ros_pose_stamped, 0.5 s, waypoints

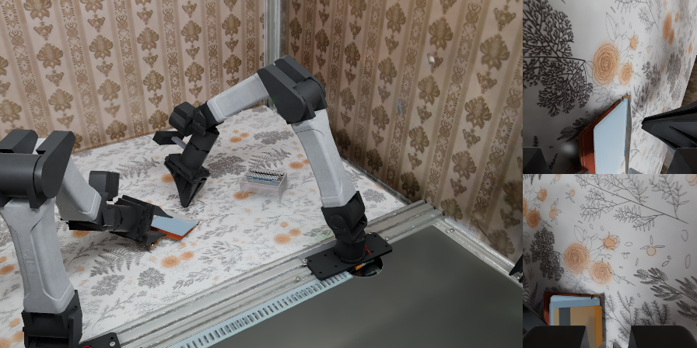R 325 -46 30, 6 53 -85, 51 -75 -43, 7. L 264 28 29, 43 -67 -60, 35 -49 80, 40. Camera -630 252 762, 74 -39 -55, -47 -88 0
right_pose: {position: {x: 0.3250, y: -0.0459, z: 0.0299}, orientation: {x: -0.929, y: -0.247, z: -0.102, w: 0.257}}
right_gripper: {position: 0.0068}
left_pose: {position: {x: 0.2636, y: 0.0276, z: 0.0295}, orientation: {x: 0.855, y: 0.265, z: 0.116, w: 0.430}}
left_gripper: {position: 0.0396}

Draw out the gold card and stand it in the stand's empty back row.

right_pose: {position: {x: 0.3235, y: -0.0458, z: 0.0288}, orientation: {x: -0.929, y: -0.250, z: -0.100, w: 0.255}}
right_gripper: {position: 0.0076}
left_pose: {position: {x: 0.2680, y: 0.0245, z: 0.0392}, orientation: {x: 0.853, y: 0.264, z: 0.121, w: 0.433}}
left_gripper: {position: 0.0418}
